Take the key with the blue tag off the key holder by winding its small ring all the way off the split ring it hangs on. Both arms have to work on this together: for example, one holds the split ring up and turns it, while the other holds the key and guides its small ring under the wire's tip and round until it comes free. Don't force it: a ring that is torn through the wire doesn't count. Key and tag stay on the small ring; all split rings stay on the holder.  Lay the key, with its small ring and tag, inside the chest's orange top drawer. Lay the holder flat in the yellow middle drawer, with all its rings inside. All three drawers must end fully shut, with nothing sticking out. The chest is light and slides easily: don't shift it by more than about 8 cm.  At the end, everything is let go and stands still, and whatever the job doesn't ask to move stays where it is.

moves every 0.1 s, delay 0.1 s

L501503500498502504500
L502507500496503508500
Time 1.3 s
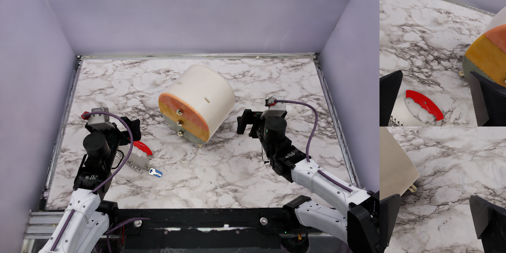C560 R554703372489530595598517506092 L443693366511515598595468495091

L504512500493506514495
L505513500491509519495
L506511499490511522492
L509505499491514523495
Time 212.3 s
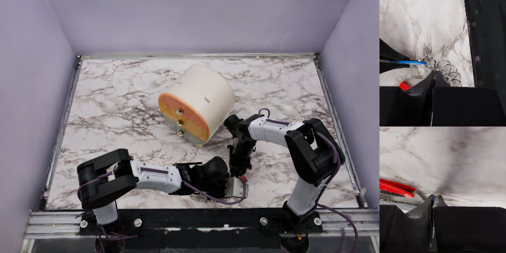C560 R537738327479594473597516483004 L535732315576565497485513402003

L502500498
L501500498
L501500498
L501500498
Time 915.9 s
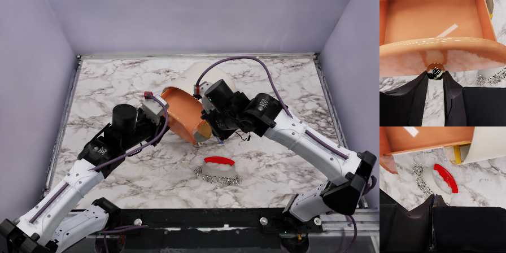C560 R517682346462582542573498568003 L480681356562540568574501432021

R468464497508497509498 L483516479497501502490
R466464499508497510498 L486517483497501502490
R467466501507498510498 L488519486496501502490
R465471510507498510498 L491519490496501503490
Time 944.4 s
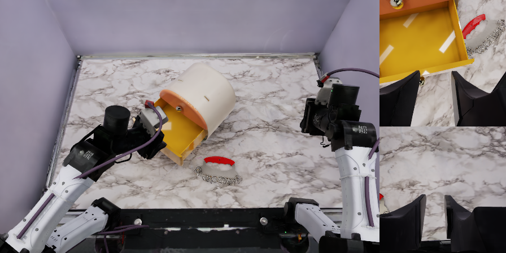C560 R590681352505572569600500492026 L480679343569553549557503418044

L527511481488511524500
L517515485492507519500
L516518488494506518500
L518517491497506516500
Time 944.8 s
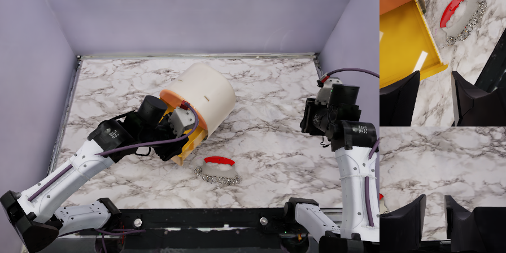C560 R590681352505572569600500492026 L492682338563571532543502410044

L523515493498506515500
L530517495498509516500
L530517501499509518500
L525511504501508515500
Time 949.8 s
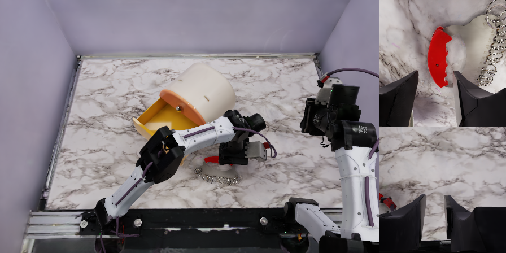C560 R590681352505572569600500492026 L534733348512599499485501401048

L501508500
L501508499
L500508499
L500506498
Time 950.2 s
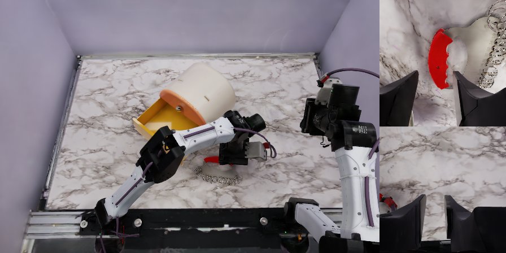C560 R590681352505572569600500492026 L534734348513599499485501401048

L501504498
L502502499
L502500499
hold
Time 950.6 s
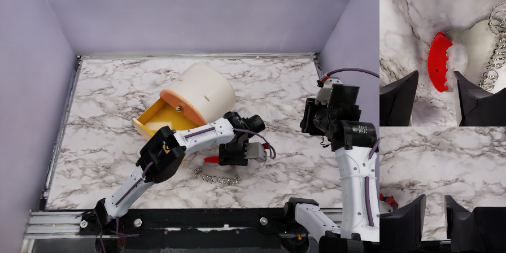C560 R590681352505572569600500492026 L534736348513599499486501401048

hold
hold
hold
L500502500
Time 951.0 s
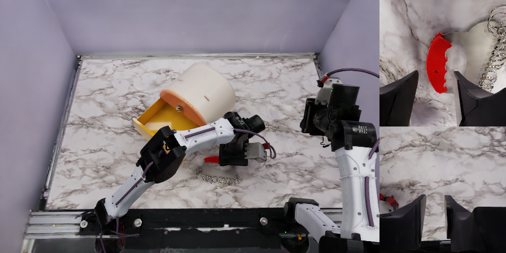C560 R590681352505572569600500492026 L534736347513599499486500401048

L500505500
L500508500
L499510500
L499511500
L500511500
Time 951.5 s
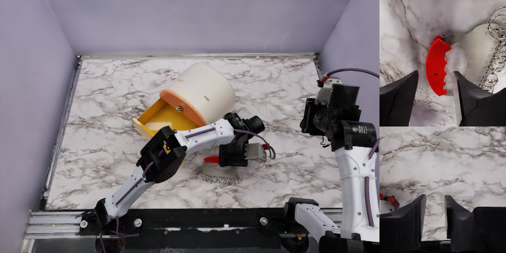C560 R590681352505572569600500492026 L534737347513599498486500401048

L501511501
L501511501
L500508501
L500500500
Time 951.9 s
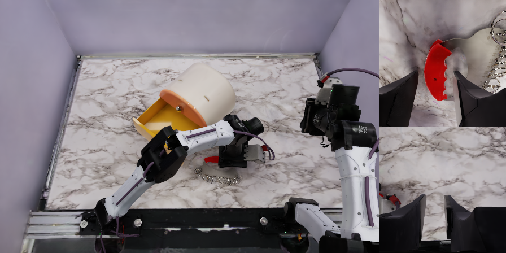C560 R590681352505572569600500492026 L534739347513599498486500401048

hold
L500499500
L500498500
L500497500
L499496500
L499495501
L499495500
L499494500
L500494500
L499493500500500500460
L499492499500500500460
L499492499500500500464
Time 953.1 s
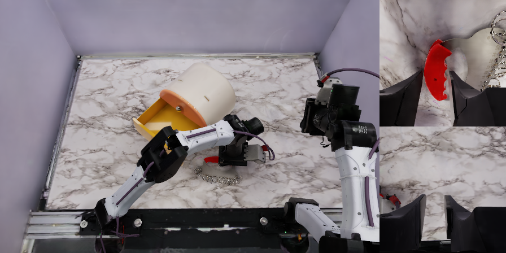C560 R590681352505572569600500492026 L534739347513599498486500401037

L499492499500500500471
L499492500500500500471
L499492500500500500471
L500492500
L501492500
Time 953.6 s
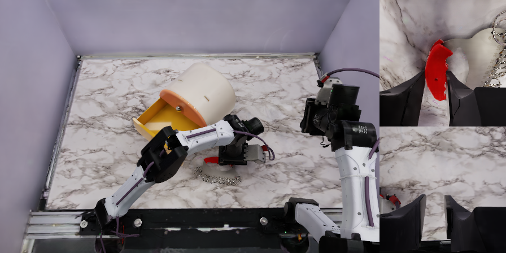C560 R590681352505572569600500492026 L534739347513599498486500401030

L501492501
L501494501
L501495501
L502495501
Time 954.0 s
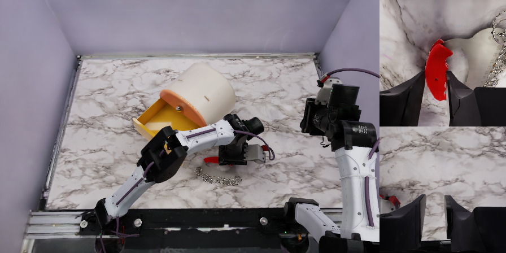C560 R590681352505572569600500492026 L534739347512599498486499401030

L502495501
L502496501
L501497500
L500497500
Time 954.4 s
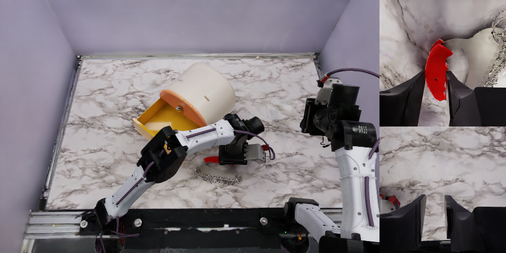C560 R590681352505572569600500492026 L534738347513599498486500401030

L500497500
L500497500
L500497500
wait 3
L499502499
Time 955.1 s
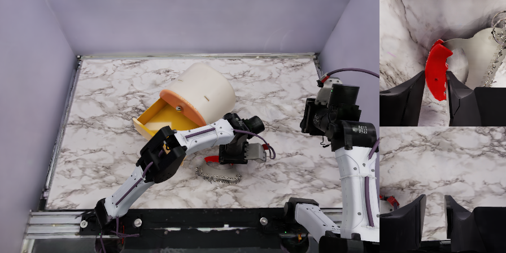C560 R590681352505572569600500492026 L534737347514599498486500401030

L498502499
L498502499
L498502500
L498502499
L498502499
L499502499
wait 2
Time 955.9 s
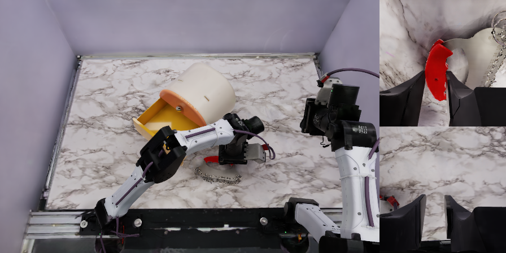C560 R590681352505572569600500492026 L534737347513599498486500401030

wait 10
L501496500
L502492499
L504485497
L506479495
L507476492
L507477487
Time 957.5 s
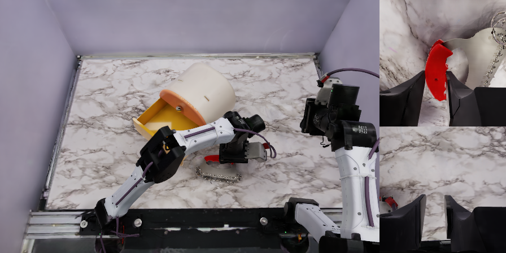C560 R590681352505572569600500492026 L534734347513599498487500401030

L506479486
L506481488
L504485493
L502488497
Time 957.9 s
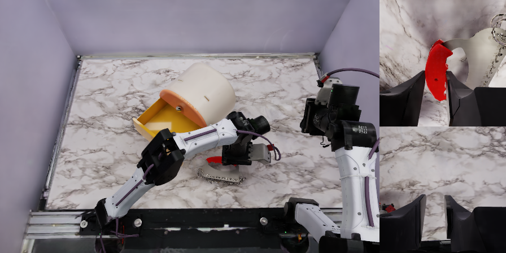C560 R590681352505572569600500492026 L536730344513599498486499401030

L502491498
L503491499
L504491500
L504491500
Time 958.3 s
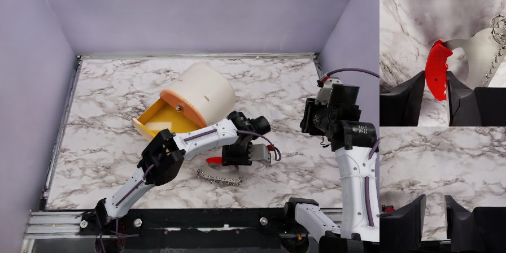C560 R590681352505572569600500492026 L535730343512599497486499401030

L504492500
L502494500
L501496500
L501498501
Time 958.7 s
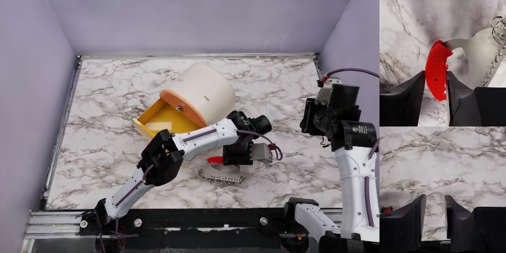C560 R590681352505572569600500492026 L536728343513599498487500401030

hold
hold
hold
hold
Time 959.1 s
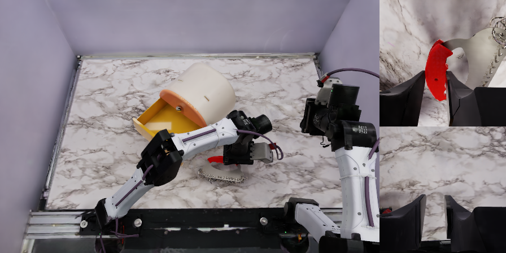C560 R590681352505572569600500492026 L537727343514599498487500401030

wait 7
L497496495501496501490
L495491490501491500490
L492482482500484500490
L488475475500479499490
L485471473500475498490
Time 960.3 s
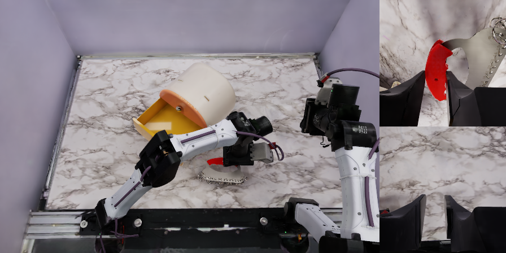C560 R590681352505572569600500492026 L535724340514599500495501400030

L481473473499473499490
L477473478499471499490
L473474483498471499490
L465474486498470500490
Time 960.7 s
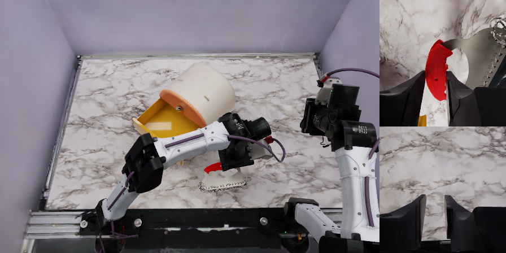C560 R590681352505572569600500492026 L530713333517598504518501402030

L460471487498471500490
L456471489498471500490
L454472490498471501490
L451476492497470501490
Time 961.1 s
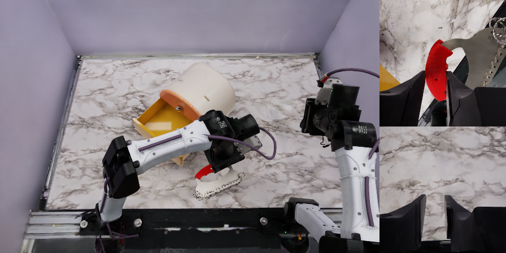C560 R590681352505572569600500492026 L520702328519598508542499409030

L450479493497470502490
L450485492497470502490
L452487491497470502490
L467496494497478502490
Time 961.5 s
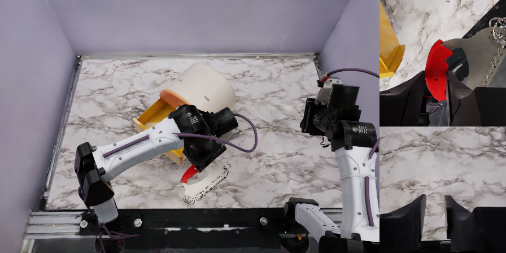C560 R590681352505572569600500492026 L505691326519597512565496424030

L469499496497478502490
L469503497497477503490
L464505497497474503490
L463503497497472502490
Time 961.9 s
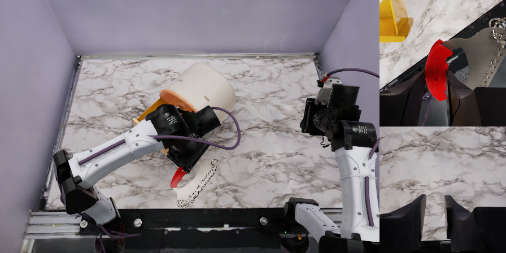C560 R590681352505572569600500492026 L495688324518597514579494439030

L467504499498471501490
L470506502497471502490
L477510508497471502490
L482511512497471503490
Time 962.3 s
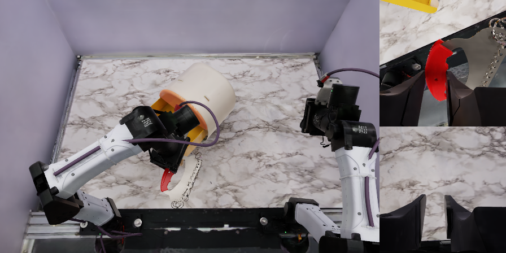C560 R590681352505572569600500492026 L484685323516597518592491462030

L487511517497471502490
L489511519497472502490
L490511523496472502490
L491511524496472502490
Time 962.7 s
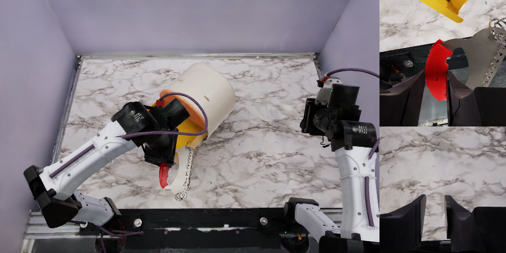C560 R590681352505572569600500492026 L480685327513597520599490488030

L492511527496472502490
L494511529496472502490
L495510532497472501490
L495508533498472501490
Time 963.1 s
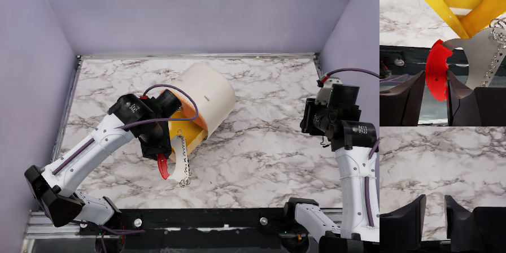C560 R590681352505572569600500492026 L476686333508598520598489515030

L494507534498473500490
L493507535498473500490
L491508535498472500490
L490509533497474500490
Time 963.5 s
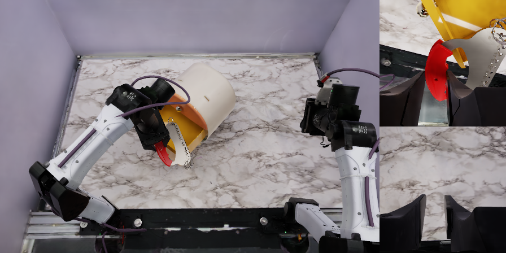C560 R590681352505572569600500492026 L474686340505598520591488540030

L493509526498480501490
L493509523498483501490
L494509520498485501490
L493509521498486501490
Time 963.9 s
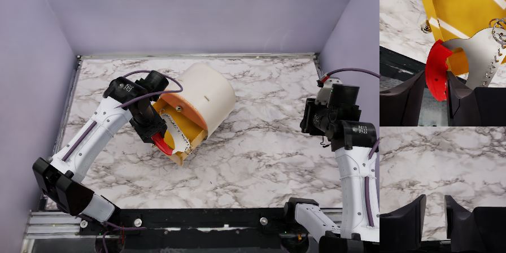C560 R590681352505572569600500492026 L471686346502598520581487557030

L493509520498487502490
L495509517498489502490
L495509516498490502490
L494509515498490502490
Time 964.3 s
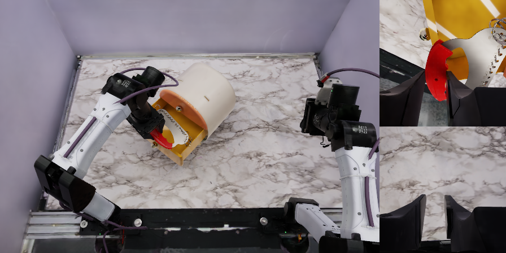C560 R590681352505572569600500492026 L470686349501598520574486565030

L493510516498490502490
L493510515498492502490
L495510512498494502490
L497509511498496502490
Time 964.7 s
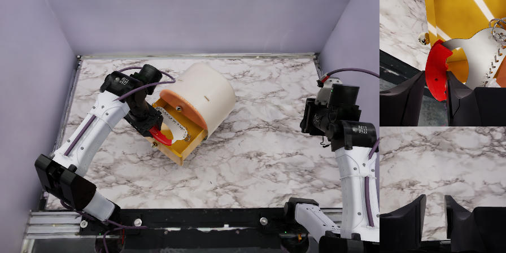C560 R590681352505572569600500492026 L468687351500598520569486571030

L498509509498497502490
L498509509498498502490
L498509509498498503490
L498509509498498503490
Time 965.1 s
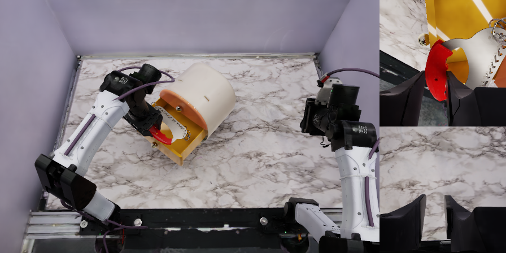C560 R590681352505572569600500492026 L468687352500598520568486572030

L498509507498498502490
L498506504
L499502502
hold
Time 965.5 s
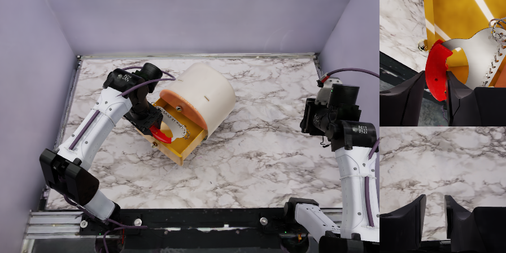C560 R590681352505572569600500492026 L468689353498598517568489573030

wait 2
L503503504500500501490
L505506508499500502490
L508510512497500503490
L511513517496501503490
L511515517496501503490
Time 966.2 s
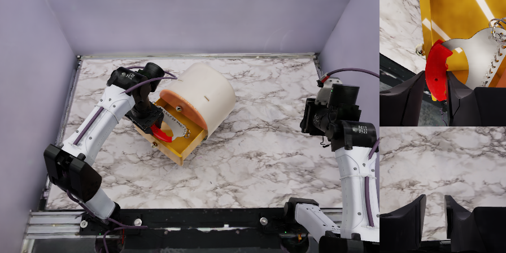C560 R590681352505572569600500492026 L468691356495599515567492574030

L511516514497501503490
L510517511497501503490
L511516510498501503490
L510511507
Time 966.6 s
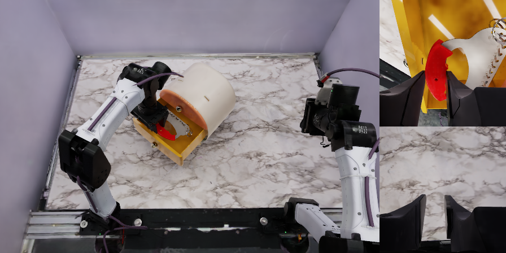C560 R590681352505572569600500492026 L470697360491599510567499574030

L509509506
L508507505500501501490
L507508504
L507510503
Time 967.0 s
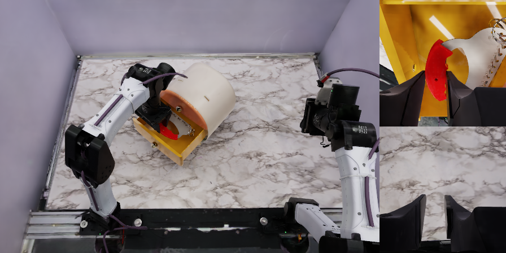C560 R590681352505572569600500492026 L472701362490599509567500575030

L507507503
L507506502499501501490
L506508501
L506508501
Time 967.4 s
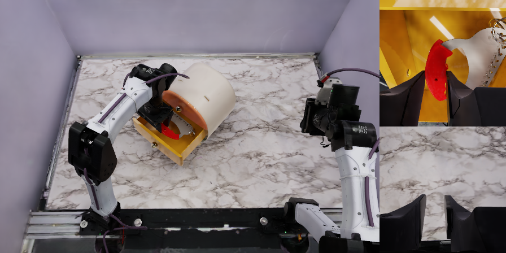C560 R590681352505572569600500492026 L473703364489599509566501575030

L506505501
L505502500
L504501498
L503501498
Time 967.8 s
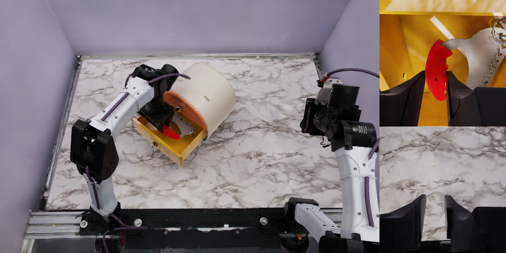C560 R590681352505572569600500492026 L474704364489599508566501575030

L503501498
L503501498
L503501498
L502500498
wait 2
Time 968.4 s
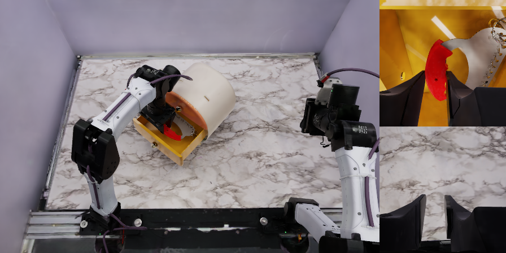C560 R590681352505572569600500492026 L475705364488599508567502574030

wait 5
L500503500
L499506499
L499506499
L498509498
L498512497
